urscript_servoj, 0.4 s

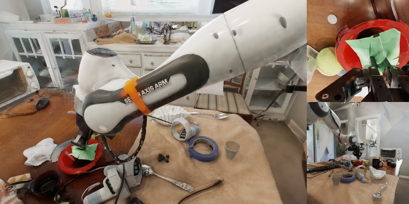R joints 30 60 -15 -62 19 142 -8, 810 298 89, 34 12 -93, -34 94 0, 15. Camera 384 532 507, 45 -73 -51, -85 -52 -1
servoj([0.5175, 1.0523, -0.2671, -1.0868, 0.3242, 2.4780, -0.1443])
rq_move(213)

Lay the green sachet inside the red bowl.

servoj([0.5179, 1.0445, -0.2659, -1.0991, 0.3260, 2.4817, -0.1537])
rq_move(146)
